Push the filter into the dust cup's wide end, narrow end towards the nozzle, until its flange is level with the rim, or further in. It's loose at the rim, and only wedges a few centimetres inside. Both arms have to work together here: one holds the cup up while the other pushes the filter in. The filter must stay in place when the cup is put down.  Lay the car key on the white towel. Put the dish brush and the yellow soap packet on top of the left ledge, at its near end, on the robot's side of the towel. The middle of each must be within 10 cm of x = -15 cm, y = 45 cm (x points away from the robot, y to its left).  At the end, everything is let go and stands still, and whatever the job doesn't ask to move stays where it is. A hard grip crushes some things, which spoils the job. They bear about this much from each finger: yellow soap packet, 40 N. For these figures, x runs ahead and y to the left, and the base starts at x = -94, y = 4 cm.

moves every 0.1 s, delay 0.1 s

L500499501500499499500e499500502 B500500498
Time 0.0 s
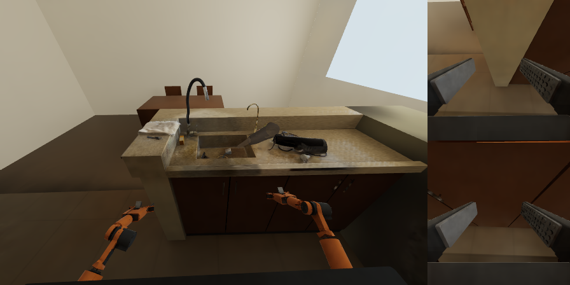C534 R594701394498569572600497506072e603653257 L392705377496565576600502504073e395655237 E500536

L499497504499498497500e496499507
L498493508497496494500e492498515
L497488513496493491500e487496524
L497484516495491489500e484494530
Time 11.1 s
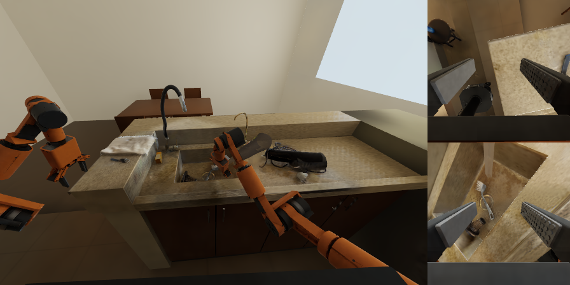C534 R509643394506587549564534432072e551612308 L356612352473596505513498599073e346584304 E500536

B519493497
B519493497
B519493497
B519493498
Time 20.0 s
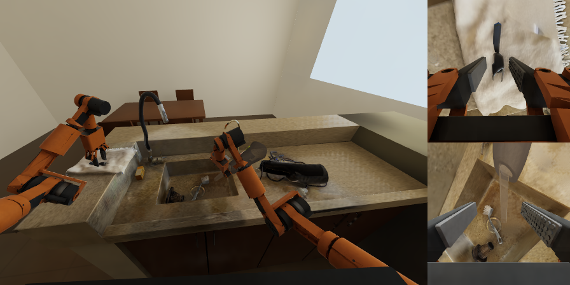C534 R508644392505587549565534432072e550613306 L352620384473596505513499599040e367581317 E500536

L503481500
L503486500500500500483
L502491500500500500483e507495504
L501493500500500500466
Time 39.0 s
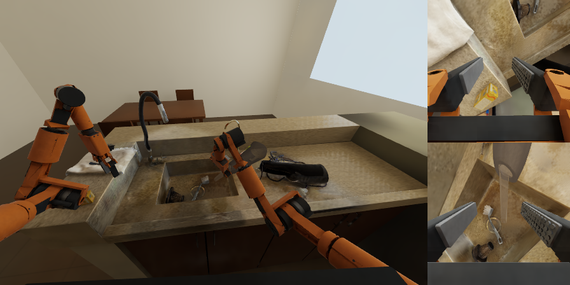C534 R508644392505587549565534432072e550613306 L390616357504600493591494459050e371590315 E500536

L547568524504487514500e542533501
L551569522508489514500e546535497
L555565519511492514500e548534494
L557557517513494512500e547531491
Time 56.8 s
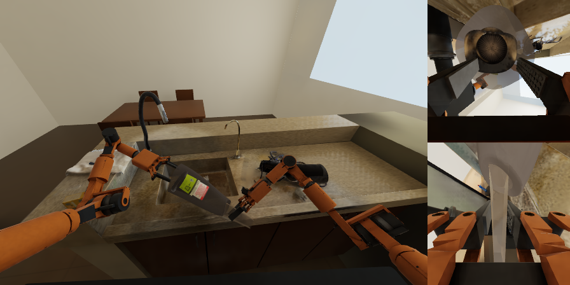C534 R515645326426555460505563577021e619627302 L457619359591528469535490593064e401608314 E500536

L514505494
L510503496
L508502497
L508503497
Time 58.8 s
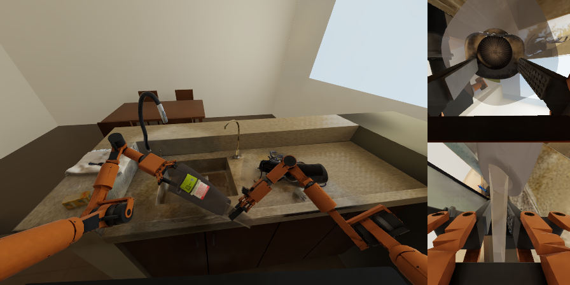C534 R516645326426555461506563578021e619627302 L463622357591527468535491593067e402613310 E500536

L481494507
L481494507
L488496504
L490496504
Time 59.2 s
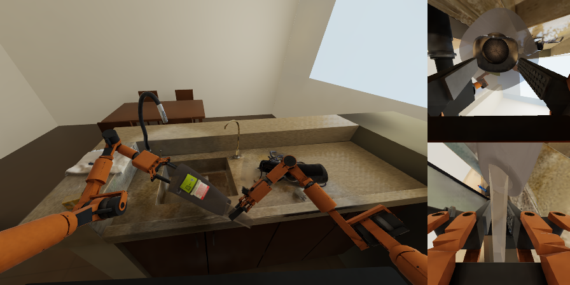C534 R516645326426555461506563578021e619627302 L455620359591528469535491593067e397609313 E500536

L489496504
L489496504
L493497502
L493492502
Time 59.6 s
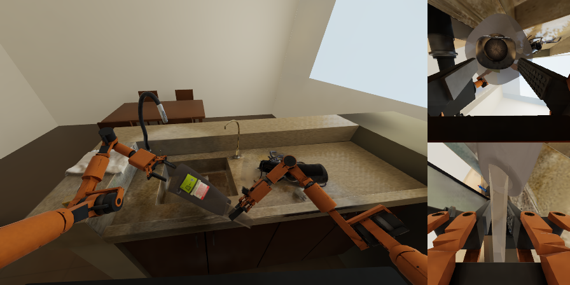C534 R516645326426555461506563577021e619627302 L452618360591528469535490593067e394606314 E500536

L491487503
L494491503
L498498501
hold
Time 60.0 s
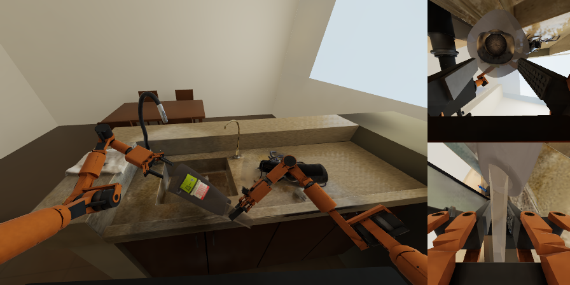C534 R516645326426555461506563577021e619627302 L449615361591528469535490593067e392603315 E500536

hold
R500501500e499500500
R500502500500501497490e498500501
R499503500500503495490e496500501
R498505501500505493490e494501501
R497506502500506491490e492502502
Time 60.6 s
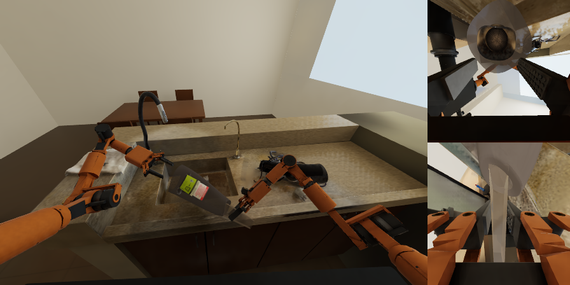C534 R515646327428559463512563577021e618627302 L449615361591528469535490593067e392603315 E500536

R497506504500508489490e490502502
R498505507500511488490e489502502
R498504511501514488490e488503501
R499502515502516489490e487503501
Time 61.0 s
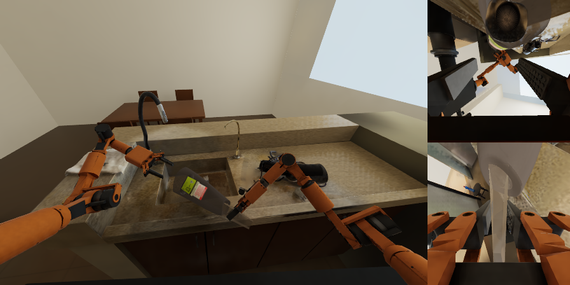C534 R515649329435571473534559574021e614628303 L449615361591528469535490593067e392603315 E500536

R500499518503519490490e487503501
R502496522503522490490e486503501
R503492525503524492490e485502501
R504488527503526495490e486502501
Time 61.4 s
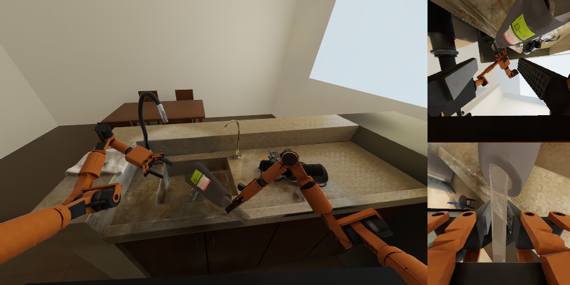C534 R515648337441581495563549560021e608629303 L449615361591528469535490593067e392603315 E500536

R506484528504527497490e486503500
R509481529504528499490e486502500
R510478528504529501490e486502500
R512477526504528503490e487502500
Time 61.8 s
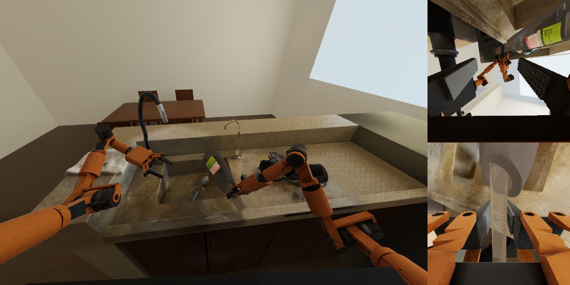C534 R518641349448582523584544532021e603630303 L449615361591528469535490593067e392603315 E500536

R513476524503527505490e488502499
R514476522503525507490e489502499
R514477518503522507490e491502499
R514481515502519507490e492501499
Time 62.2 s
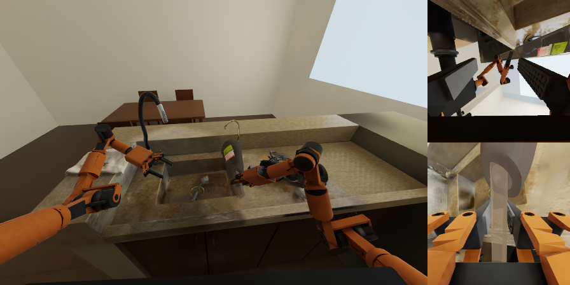C534 R523631359455577545586551500021e598631303 L449615361591528469535490593067e392603315 E500536

R512484512502515506490e493501499
R509488508502512504490e495500500
R505493504501507502490e497500501
R502498502e499500500
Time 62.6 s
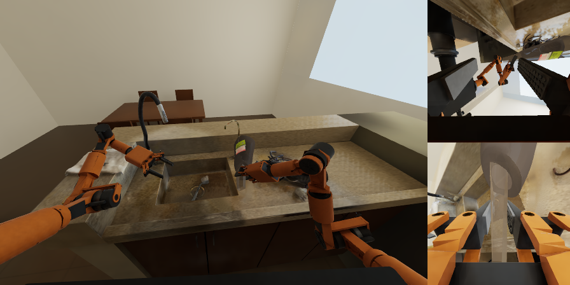C534 R527625364459573555580557484021e595631302 L449615361591528469535490593067e392603315 E500536

hold
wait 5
R498501506500502501490e498502498
R493507521500507504490e492505495
R488516539500513506490e485509491
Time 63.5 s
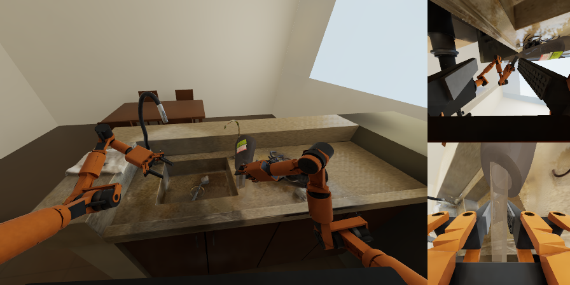C534 R527625367460572557578559481021e594631302 L449615361591528469535490593067e392603315 E500536

R487525551501517505490e479510488
R490534555503518503490e476511486
R493536553505516500490e476511484
R493537541505513499490e477509485
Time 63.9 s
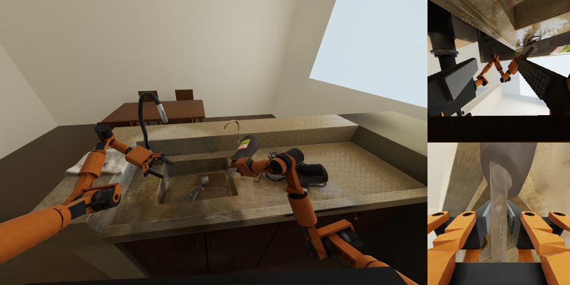C534 R522636388472567568567565464021e586635297 L449615361591528469535490593067e392603315 E500536

R493530529505509498490e482507487
R496519516503505497490e489504492
R497507506e495501497
R498501501
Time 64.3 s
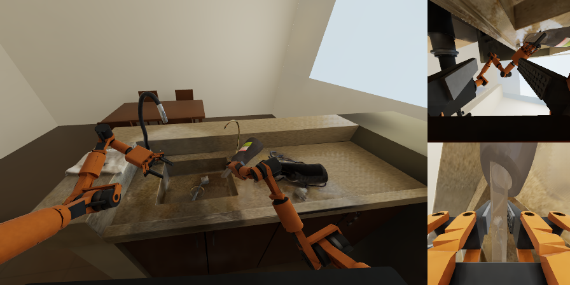C534 R521647399482564574563565458021e580638292 L449615361591528469535490593067e392603315 E500536

hold
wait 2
R500504499497498497490
R501508499494498495490
R501512498489498494490
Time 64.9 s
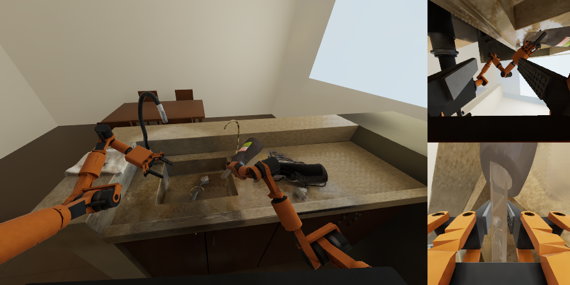C534 R521648399483567572566562458021e579637294 L449615361591528469535490593067e392603315 E500536

R501516497486498493490
R502514498487499493490
R503513498488501493490
R503511497490502494490
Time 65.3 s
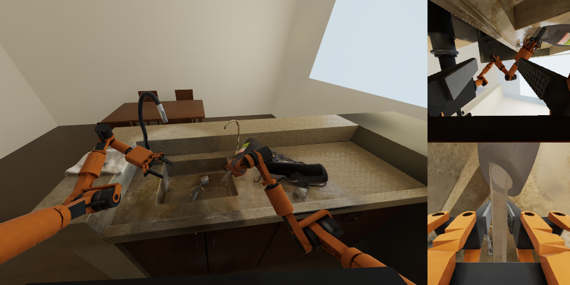C534 R521654398489580559576545453021e574630302 L449615361591528469535490593067e392603315 E500536

R503509497491502494490
R503509497490502493490
R503508497490502492490
R503506497492502493490
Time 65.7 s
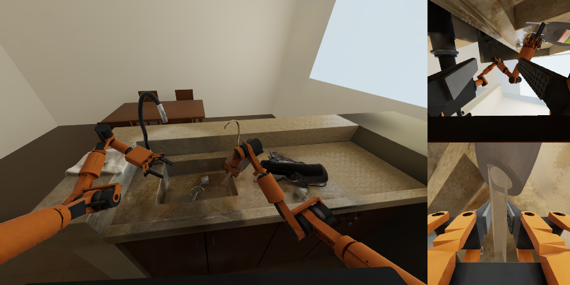C534 R522658397500588548580529448021e570622308 L449615361591528469535490593067e392603315 E500536

R503505497494502495490
R502503498497502498524
R501501499499502500524
R500501499500502500522
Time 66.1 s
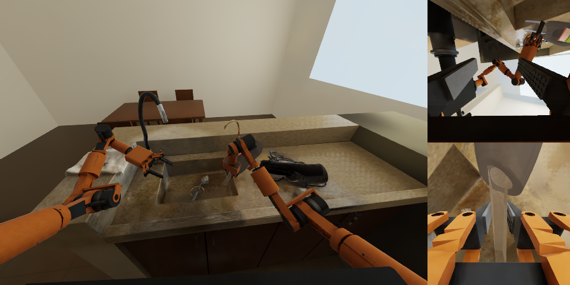C534 R523660396506591542582520446029e566617311 L449615361591528469535490593067e392603315 E500536

R500501499500501500507
hold
hold
hold
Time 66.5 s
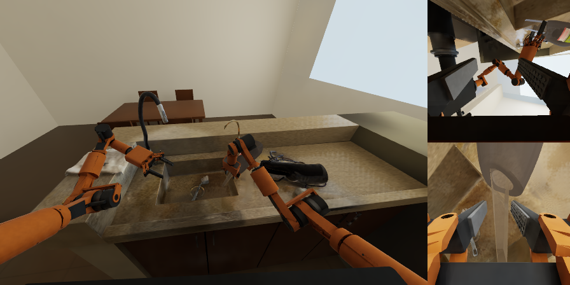C534 R523660396506591542581520445042e566617311 L449615361591528469535490593067e392603315 E500536

R500492498
R499484496
R499479496
R499479496
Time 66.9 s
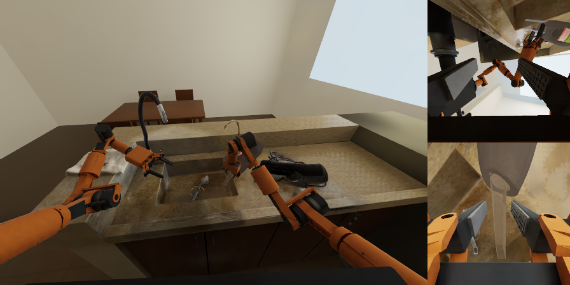C534 R523656395507591542581519445042e566616312 L449615361591528469535490593067e392603315 E500536

R499479496
R499479496
R499480496e492493502
R499481496e491494501
